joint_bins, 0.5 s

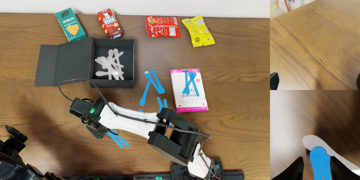R joints 60 122 84 -52 0 21, 204 87 24, 1 1 -100, 63 -78 0, 33. L joints 49 29 12 -11 8 3, 181 430 141, 67 59 -46, 66 -75 1, 90. Camera 31 45 924, 33 -10 -94, -11 -99 7

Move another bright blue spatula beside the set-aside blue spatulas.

128 127 128 127 129 128 0 128 128 128 128 128 128 255
